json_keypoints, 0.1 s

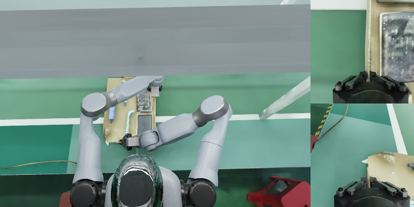R 280 169 54, 14 65 -75, 97 4 22, 6. L 605 -42 51, 17 1 -99, -2 100 1, 8. Camera 19 -48 1285, 38 0 -92, -1 -100 -1
{"right": {"points": [262.9, 91.2, 144.4, 266.8, 168.1, 51.4, 292.6, 169.2, 57.2]}, "left": {"points": [584.7, -43.9, 169.5, 604.3, -28.4, 51.3, 604.9, -56.6, 51.0]}}

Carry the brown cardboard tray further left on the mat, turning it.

{"right": {"points": [262.5, 91.8, 157.7, 271.0, 170.2, 66.7, 290.4, 171.0, 71.5]}, "left": {"points": [584.3, -42.9, 186.8, 606.3, -29.9, 69.2, 606.8, -49.9, 68.8]}}
